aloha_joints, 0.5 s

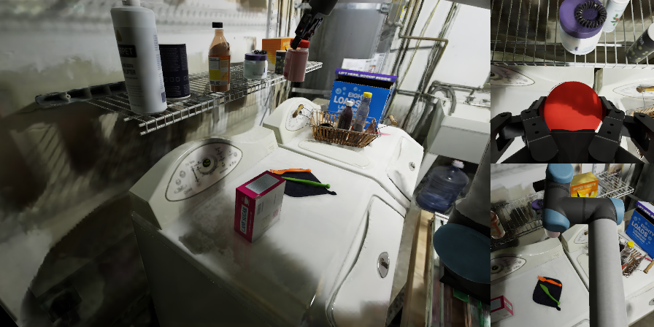R joints -210 -80 69 -101 -77 -31, 652 -151 440, 43 2 -90, 7 -100 1, 61. Camera 275 679 498, 48 -71 -51, -81 -59 5
[-3.659, -1.396, 1.201, -1.759, -1.337, -0.548, 0.72]

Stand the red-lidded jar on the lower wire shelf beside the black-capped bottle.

[-3.404, -1.180, 0.939, -1.813, -1.443, -0.235, 0.25]
